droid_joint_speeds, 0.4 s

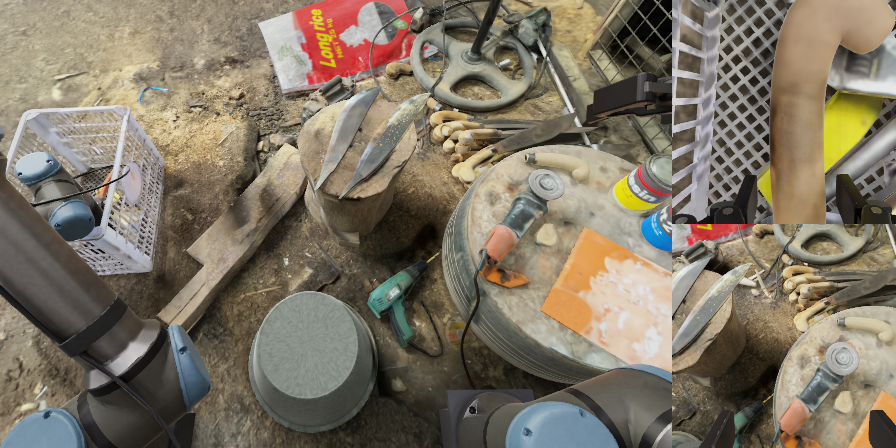R joints -73 -54 -111 -78 83 16, 370 -391 643, 48 0 -88, -2 -100 0, 87. L joints -50 -135 -116 -23 94 -61, 466 570 50, -9 5 -99, 98 18 -8, 54. Camera 62 -33 982, 44 -1 -90, -1 -100 1

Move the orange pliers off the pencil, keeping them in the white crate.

[0.00, 0.00, 0.00, 0.00, 0.00, 0.00, 0.00, 0.00, 0.26, 0.06, -0.29, -0.07, -0.14, 0.38]
